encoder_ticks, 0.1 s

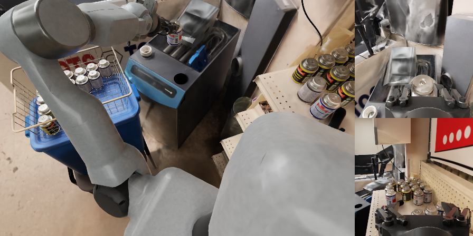R joints 25 -37 -28 83 70 -32 -80, 293 -581 290, 85 45 -27, 48 -88 1, 89. L joints 83 58 -20 -93 -139 3 8, 652 428 106, 82 -3 -57, -8 -100 -5, 44. Camera -32 55 714, 42 22 -88, 46 -89 0
2332,1629,1729,2987,2847,1680,1137,89,2997,2712,1825,993,462,2087,2138,44

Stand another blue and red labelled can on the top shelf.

2332,1629,1729,2987,2847,1680,1137,89,3049,2772,1671,989,478,2126,2145,0
